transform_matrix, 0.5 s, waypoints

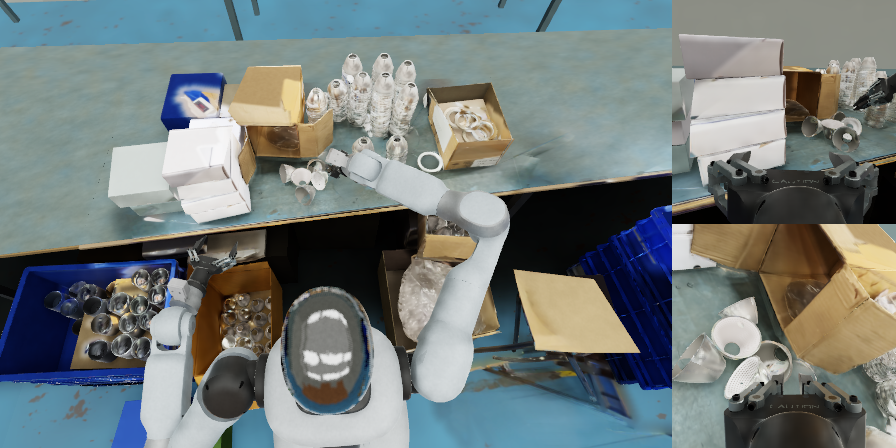R 713 1 96, 60 37 -71, 78 -45 43, 20. L 414 329 148, 93 -25 -27, -25 -97 2, 101. Camera -48 -19 1166, 44 0 -90, -4 -100 -2
right matrix: 0.156 0.784 0.601 0.713 0.812 -0.449 0.373 0.001 0.562 0.430 -0.706 0.096; gripper: 0.020
left matrix: 0.269 -0.255 0.929 0.414 -0.050 -0.967 -0.251 0.329 0.962 0.021 -0.273 0.148; gripper: 0.101

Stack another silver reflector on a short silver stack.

right matrix: 0.136 0.786 0.603 0.748 0.819 -0.432 0.378 0.022 0.557 0.442 -0.703 0.055; gripper: 0.021
